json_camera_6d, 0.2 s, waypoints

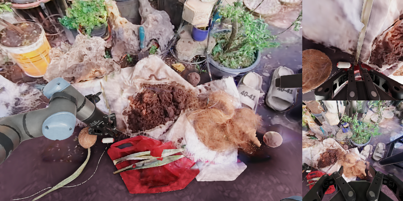R 355 -46 407, -2 -5 100, 100 -3 2, 88. L -169 140 724, 42 58 69, 85 -52 -7, 19. Camera 761, 2 -45 -89
{"right": {"position": [0.355, -0.046, 0.407], "rotation": [-0.030, -0.998, -0.053, 0.999, -0.031, 0.019], "gripper": 0.088}, "left": {"position": [-0.169, 0.140, 0.724], "rotation": [-0.318, -0.621, 0.716, 0.850, -0.522, -0.075], "gripper": 0.019}}

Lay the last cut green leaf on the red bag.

{"right": {"position": [0.355, -0.046, 0.406], "rotation": [-0.030, -0.998, -0.053, 0.999, -0.031, 0.019], "gripper": 0.088}, "left": {"position": [-0.167, 0.143, 0.727], "rotation": [-0.320, -0.621, 0.716, 0.846, -0.527, -0.079], "gripper": 0.019}}
